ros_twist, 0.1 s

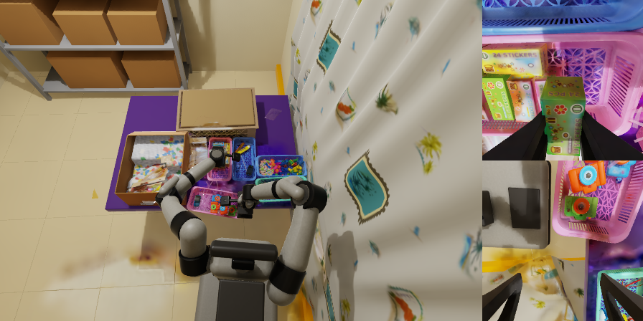R 263 9 154, 0 9 -100, 100 6 0, 75. L 524 157 78, 3 3 -100, -100 -7 -3, 26. Camera -118 8 1329, 48 2 -88, 9 -100 2

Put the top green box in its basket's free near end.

right_twist: {linear: {x: 0.000, y: 0.000, z: 0.000}, angular: {x: 0.00, y: 0.00, z: 0.00}}
right_gripper: {position: 0.076}
left_twist: {linear: {x: -0.066, y: -0.006, z: -0.077}, angular: {x: 0.00, y: 0.05, z: 0.11}}
left_gripper: {position: 0.025}
